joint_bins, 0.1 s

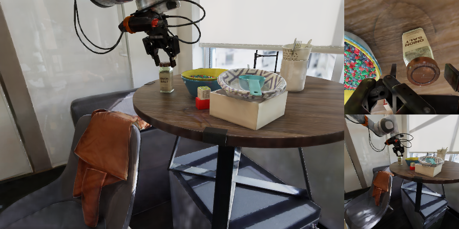R joints -47 12 37 -101 -6 126 -5, 664 -150 99, 26 -1 -97, 6 100 0, 71. Camera 70 -618 209, 74 56 -37, 59 -81 -5

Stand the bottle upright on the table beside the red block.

128 128 128 128 128 128 128 86
